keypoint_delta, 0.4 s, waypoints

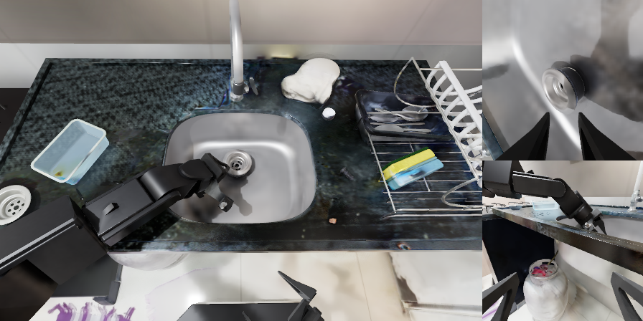R 56 561 -8, -71 -1 70, 70 0 71, 99. L -43 627 295, 49 72 49, -59 69 -42, 31. Camera 553, 1 89 46, 100 -1 0

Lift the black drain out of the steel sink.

R500500500500500500500500500 L502528512493507491490503508
